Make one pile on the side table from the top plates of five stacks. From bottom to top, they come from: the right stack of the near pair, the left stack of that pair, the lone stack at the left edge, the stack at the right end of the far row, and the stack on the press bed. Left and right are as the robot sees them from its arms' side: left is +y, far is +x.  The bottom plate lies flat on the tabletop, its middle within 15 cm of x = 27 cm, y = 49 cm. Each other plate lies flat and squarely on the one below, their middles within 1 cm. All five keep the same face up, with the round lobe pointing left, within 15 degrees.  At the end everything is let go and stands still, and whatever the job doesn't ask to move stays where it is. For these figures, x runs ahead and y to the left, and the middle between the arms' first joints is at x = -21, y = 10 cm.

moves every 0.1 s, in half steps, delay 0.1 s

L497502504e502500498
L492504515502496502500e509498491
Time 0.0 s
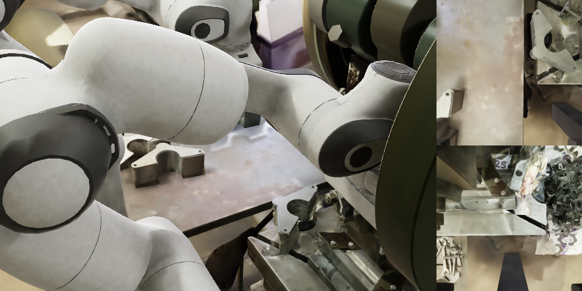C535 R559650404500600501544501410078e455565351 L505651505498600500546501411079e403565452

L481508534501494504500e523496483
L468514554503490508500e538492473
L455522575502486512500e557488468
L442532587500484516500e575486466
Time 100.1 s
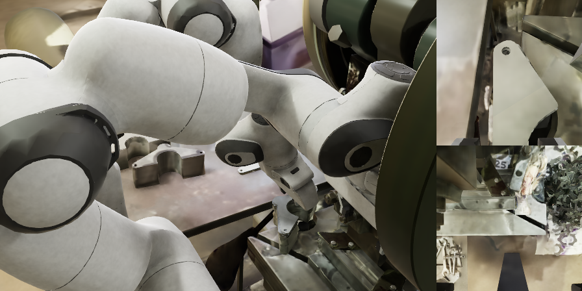C535 R559650404501600501544501410078e455565351 L546717503526595516551501414039e487578473

L498496500
L496496499
L496496499
L496496497
L496496497
L496496497
L496496497
L496496497
L496496497
L496496497
L496496497
L496496497
L498496498
L498496498
L498496498
L498496498
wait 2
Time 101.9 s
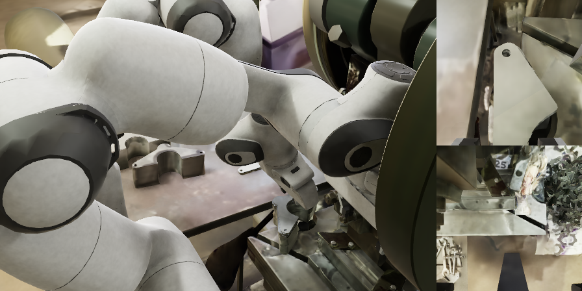C535 R559650404501600501544501410078e455565351 L545717503527595516551500414039e486578473

hold
hold
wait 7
L502500500500498500495
L502500500500498500495
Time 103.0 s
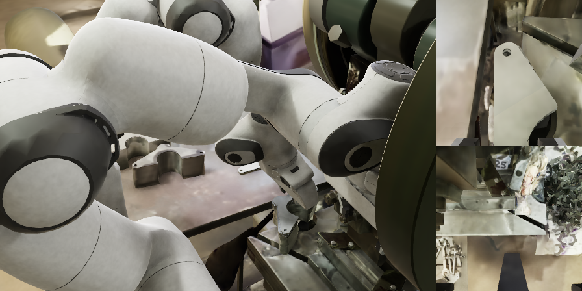C535 R559650404501600501544501410078e455565351 L545717503526595516551500414037e486577473

L502500500500498500490
L502500500500500500490
L502500500500500500490
L502500500500500500490
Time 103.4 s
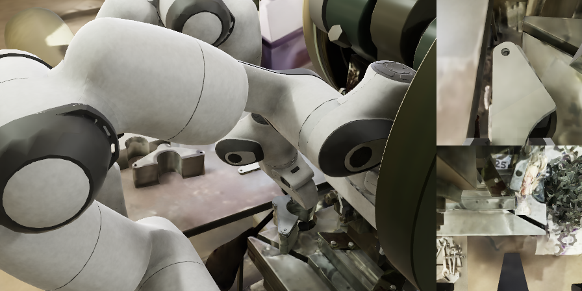C535 R559650404501600501544501410078e455565351 L545717503526595516552500415026e486577473

L502500500500500500495
L502500500500500500495
L502500500500500500495
L502500500500500500505
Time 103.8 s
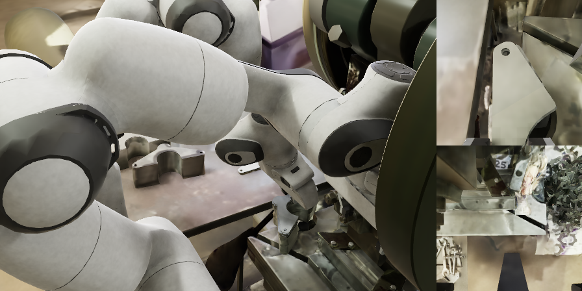C535 R559650404501600501544501410078e455565351 L545717503526595516552500415025e486577473

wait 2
L502486502
L502472502
L498466530500510500500
L494462558500520500500
L488466573500526500500
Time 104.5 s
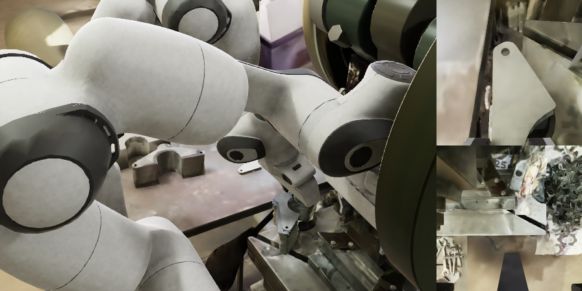C535 R559650404501600501544501410078e455565351 L546714504526595516552500414025e484576475

L483474597500532498500
L481482604500534498500
L484490599502536498500
L487494597502538498500
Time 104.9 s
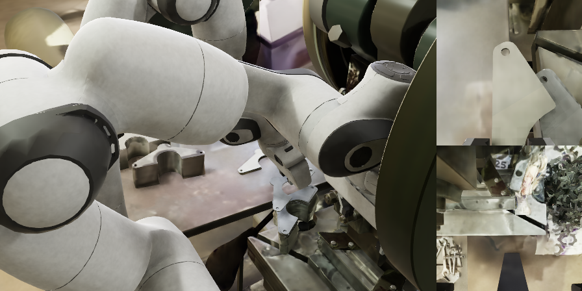C535 R559650404501600501544501410078e455565351 L544711517527595512542500409025e477574489

L489496593502538498500
L492500586502538498500
L494504590500538498500
L495510592498540498500
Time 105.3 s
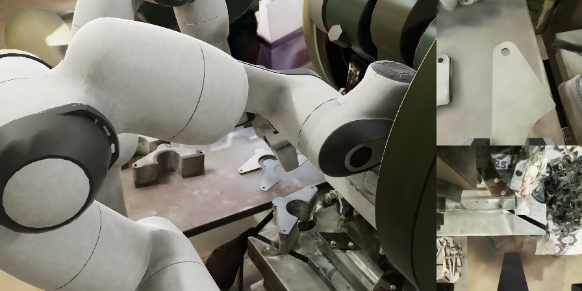C535 R559650404501600501544501410078e455565351 L541708531528596509528501404025e467574503

L500516589497538495500
L501522591497538494500
L505528594497538492500
L506530588497536492500
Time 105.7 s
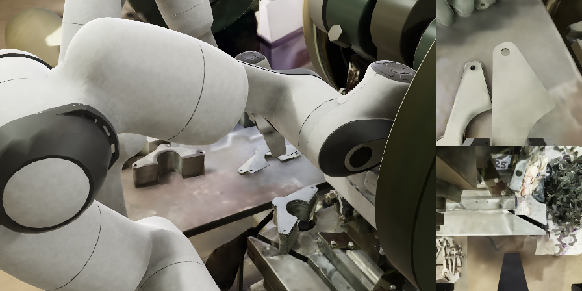C535 R559650404501600501544501410078e455565351 L538707544527596505512502401025e456577515

L512526562497528492500
L515536549497522492500
L515542536497520492500
L514544532499520494500
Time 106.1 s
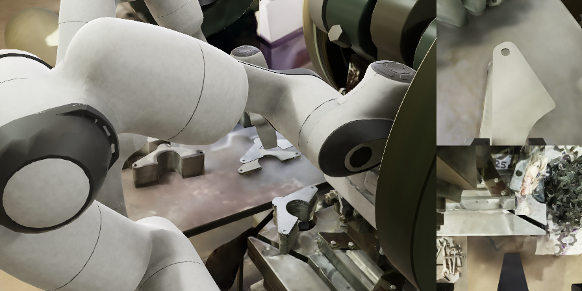C535 R559650404501600501544501410078e455565351 L537709554528596501501501400025e450582524

L512538528499516494500
L511538526499512492500
L507536523501510492500
L505538521501510492500
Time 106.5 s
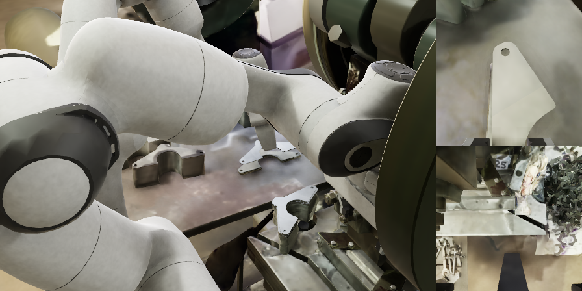C535 R559650404501600501544501410078e455565351 L538713556528596499497500400025e450586528

L505534519501510494500
L506536517503510492500
L506536515503510492500
L506534513503508492500
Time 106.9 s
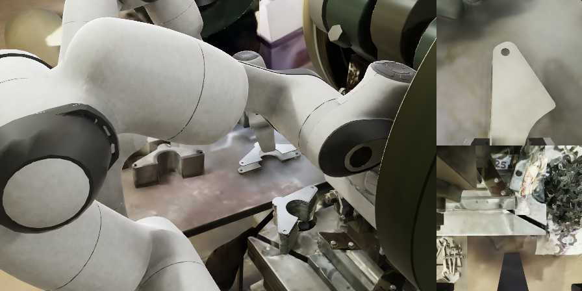C535 R559650404501600501544501410078e455565351 L537715557528596498496499400025e450588530

L509532511503508492500
L511530512503508492500
L511526512503508492500
L511522512503508492500
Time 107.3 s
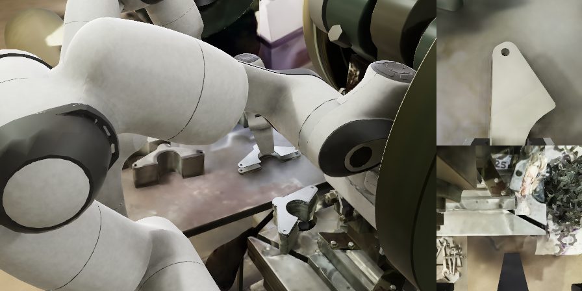C535 R559650404501600501544501410078e455565351 L537717557527596498496499400025e450589531

L511520512503508492500
L509520511503508492500
L509520509503508492500
L509518509501506492500
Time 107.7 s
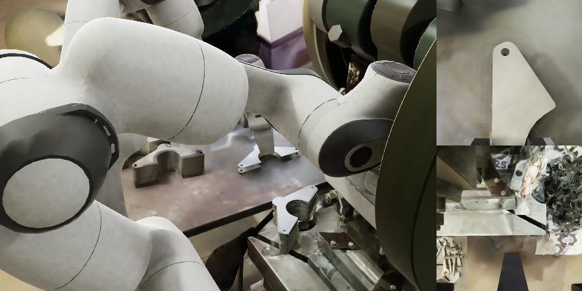C535 R559650404501600501544501410078e455565351 L537718558528596498494500400025e450590531

L507514505501504494500
L506508503
hold
L500494500
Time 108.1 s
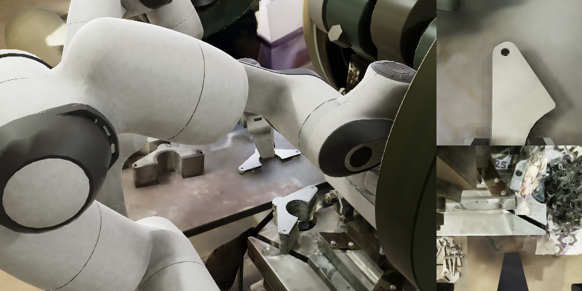C535 R559650404501600501544501410078e455565351 L538721559531595497492500400025e450593533

L498492500
L498492500
L498492498
L496492497
L496492499
L496492499
L496492499
L496494499
L496494497
L497496495
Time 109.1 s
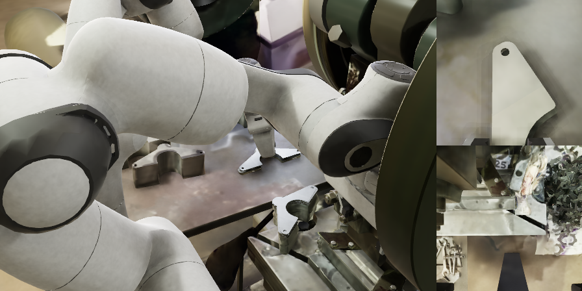C535 R559650404501600501544501410078e455565351 L539720559531595498492501400025e450593534

L497498495
L495500493
L497500495
L497500495
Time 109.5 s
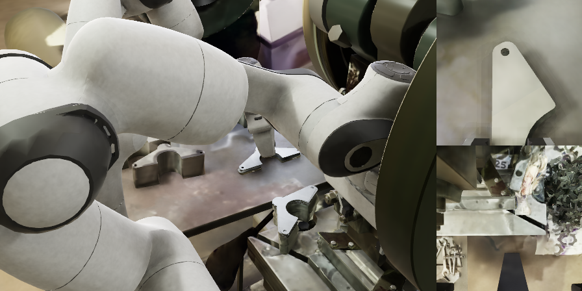C535 R559650404501600501544501410078e455565351 L539720559531595498492501400025e450593533

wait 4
L500506502
L500510502
L500512502
L500514502
L500514502498498500515
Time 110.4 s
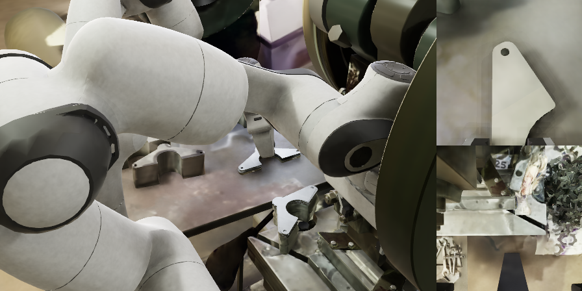C535 R559650404501600501544501410078e455565351 L538720558530595498491501400025e450593533

L502514500498498500515
L502512500498498500512
L502512500
L502512500
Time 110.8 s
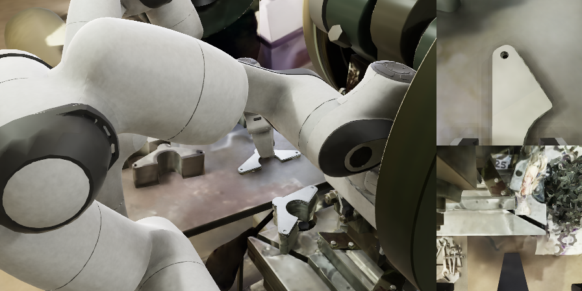C535 R559650404501600501544501410078e455565351 L538720559530595498492501400040e450593533

L502512500
L502512500
L504512501
L504510501
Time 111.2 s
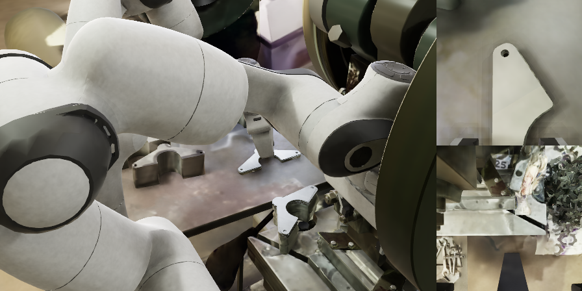C535 R559650404501600501544501410078e455565351 L538721559530595498492501400040e450593533

L506508501
L506506501
L506506503
L505504505
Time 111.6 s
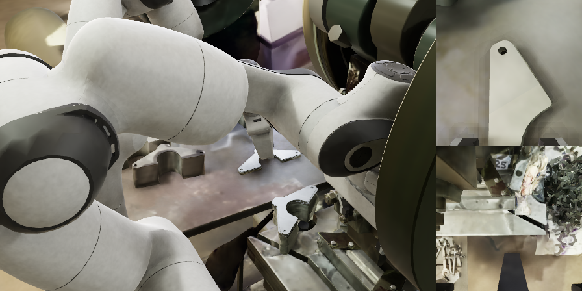C535 R559650404501600501544501410078e455565351 L538721558530596498492500400040e451593533

L505502505
L505500505
L504500503
hold
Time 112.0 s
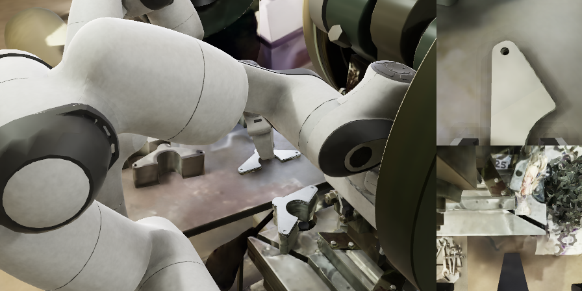C535 R559650404501600501544501410078e455565351 L538722559530595498493500400040e451594534

hold
L500488498
L500478498
L500456498
L498436500
L486412500502502502538
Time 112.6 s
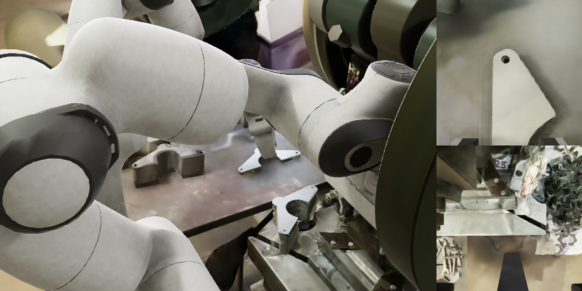C535 R559650404501600501544501410078e455565351 L540720558532595497493500400040e450593534

L469396502503502505538
L437386499503504506525
L408382495503504508500
L386390492503506510500
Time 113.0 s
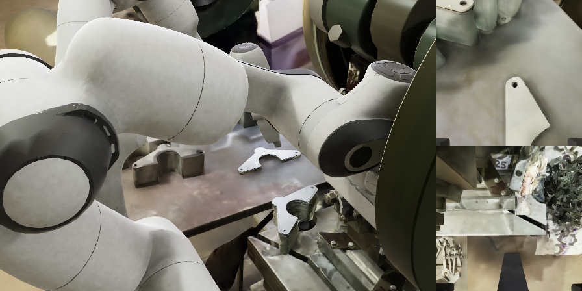C535 R559650404501600501544501410078e455565351 L541707561535594497494499400079e443588531

L376404489503506510500
L387428484504504513500
L404448481502504512500
L431474476502504512500
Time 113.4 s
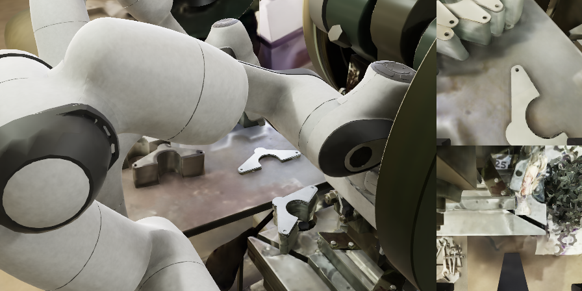C535 R559650404501600501544501410078e455565351 L529692563536593498494500400078e429579523

L453490473502506512500
L467500475502506512500
L473504476502506512500
L474502480502506512500
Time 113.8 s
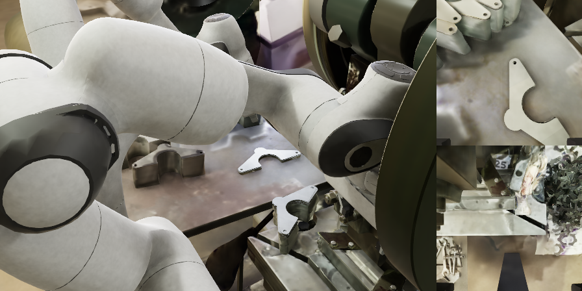C535 R559650404501600501544501410078e455565351 L525690562535593498494500400078e425576520

L472502482503504510500
L476500487503504510500
L479498493503502508500
L486496500503502506500
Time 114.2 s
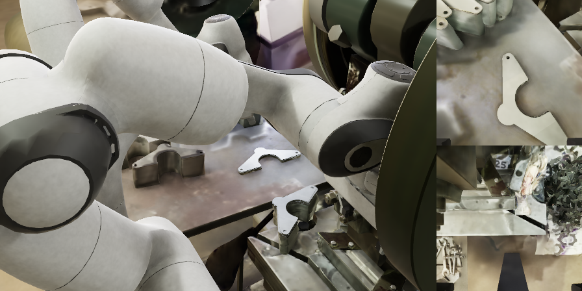C535 R559650404501600501544501410078e455565351 L523690560532595497492499400078e426575518

L494496503
hold
hold
L504502501
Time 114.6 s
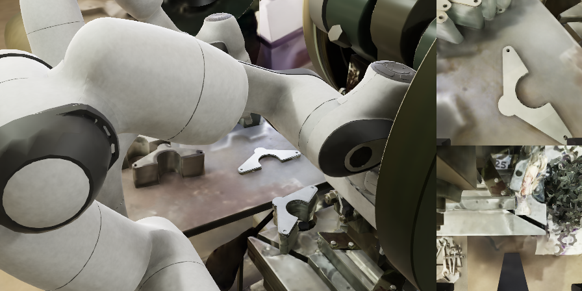C535 R559650404501600501544501410078e455565351 L521690560529596498492501400078e427573515

L504502501
L504502501
L504502501
L504502501
L504502501
L504502501
L504502501
L504502501
L504502501
L504502501
L504502501
L504502503
L504500503
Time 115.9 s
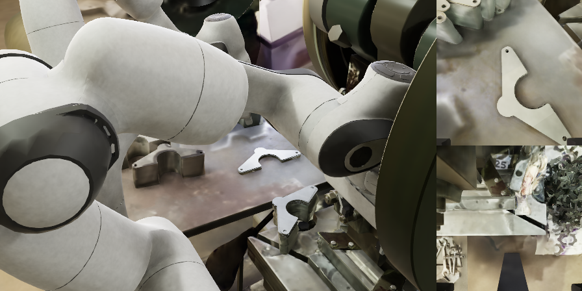C535 R559650404501600501544501410078e455565351 L521690560530595498492500400078e427573516

L501500504
hold
hold
hold
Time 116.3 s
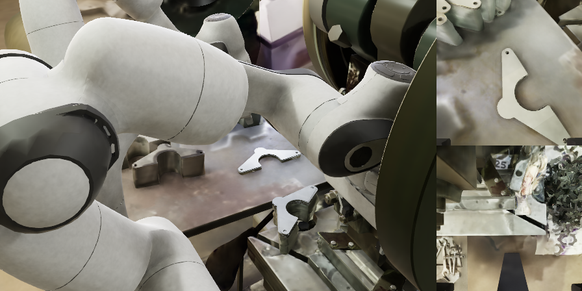C535 R559650404501600501544501410078e455565351 L522690560531595497492500400078e426574516

hold
hold
hold
hold
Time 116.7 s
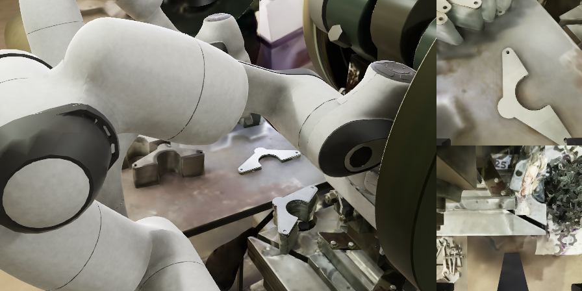C535 R559650404501600501544501410078e455565351 L522690560531595497492500400078e426574516

hold
hold
hold
hold
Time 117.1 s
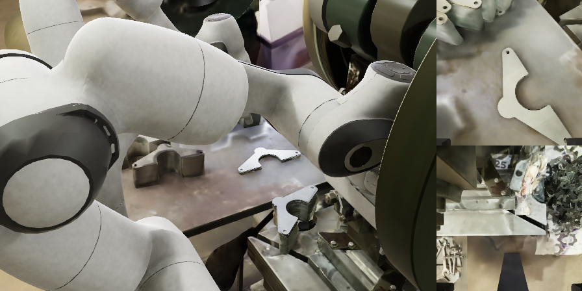C535 R559650404501600501544501410078e455565351 L522690560531595497492500400078e426574516

hold
hold
hold
hold
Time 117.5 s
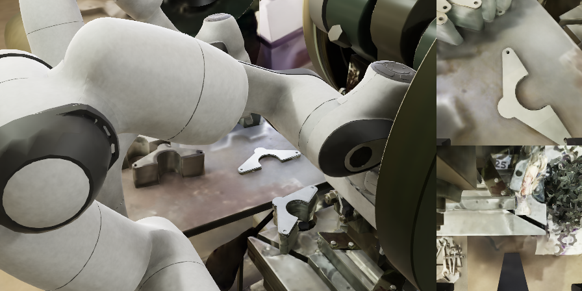C535 R559650404501600501544501410078e455565351 L522690560531595497492500400078e426574516

done
